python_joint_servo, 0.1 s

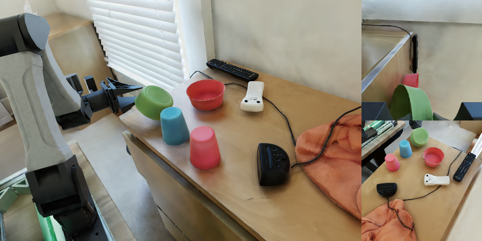R joints 72 123 39 68 72 -78, 268 258 82, 100 -1 -9, 9 4 100, 33. Camera 97 -365 460, 33 71 -63, 84 -53 -16
arm.servo_j([1.254, 2.139, 0.677, 1.191, 1.253, -1.354])
arm.gripper.move(0.033)

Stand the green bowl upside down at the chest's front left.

arm.servo_j([1.299, 2.020, 0.737, 0.918, 1.281, -1.083])
arm.gripper.move(0.048)
